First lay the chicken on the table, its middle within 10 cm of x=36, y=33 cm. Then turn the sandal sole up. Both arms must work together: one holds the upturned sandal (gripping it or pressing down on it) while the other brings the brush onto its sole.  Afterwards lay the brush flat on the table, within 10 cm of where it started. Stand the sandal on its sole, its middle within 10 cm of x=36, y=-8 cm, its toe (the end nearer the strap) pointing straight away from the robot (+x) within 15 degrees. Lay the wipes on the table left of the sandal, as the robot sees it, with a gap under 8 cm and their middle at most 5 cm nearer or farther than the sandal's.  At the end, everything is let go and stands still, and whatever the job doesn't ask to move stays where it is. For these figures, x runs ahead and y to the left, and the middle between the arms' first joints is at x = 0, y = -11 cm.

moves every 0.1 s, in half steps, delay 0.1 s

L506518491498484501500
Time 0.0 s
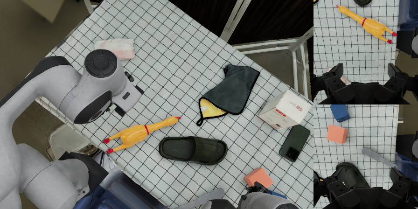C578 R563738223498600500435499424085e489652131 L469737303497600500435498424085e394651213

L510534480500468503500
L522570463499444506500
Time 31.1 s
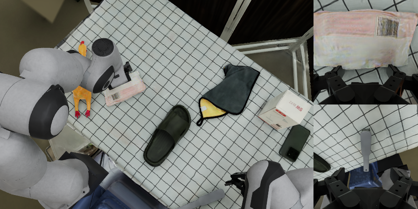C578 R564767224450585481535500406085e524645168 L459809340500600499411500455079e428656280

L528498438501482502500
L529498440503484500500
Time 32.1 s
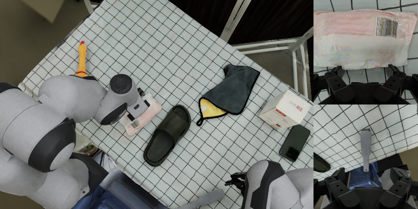C578 R564767224450585481535500406085e524645168 L474809311500600499426500433079e434651268

L491430512
L489408509
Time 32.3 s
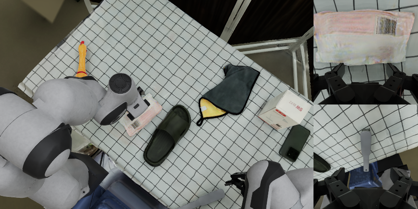C578 R564767224450585481535500406085e524645168 L474805312500600500426500433079e432649263

L489388506498500501505
L489386506498500501505
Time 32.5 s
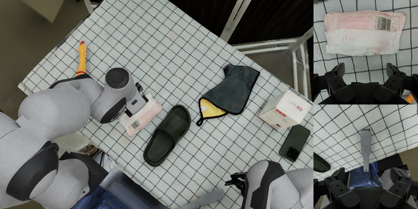C578 R564767224450585481535500406085e524645168 L472794313500600500426500433080e427646253

L493414508
L495440506
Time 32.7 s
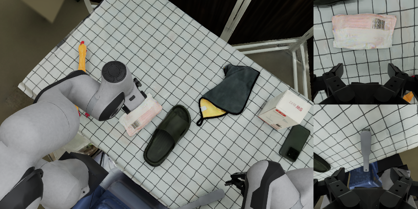C578 R564767224450585481535500406085e524645168 L471783314500600500426500433085e422644242

L498480501
L501494502
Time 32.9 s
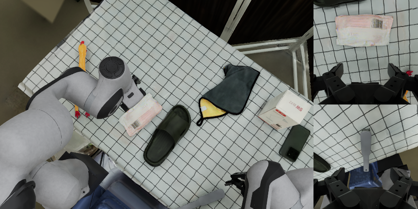C578 R564767224450585481535500406085e524645168 L471778315500600500426500433085e419644238

hold
hold
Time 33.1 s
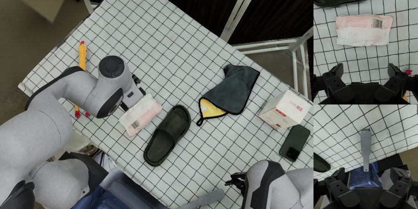C578 R564767224450585481535500406085e524645168 L471777314500600500426499433085e419644237

hold
hold
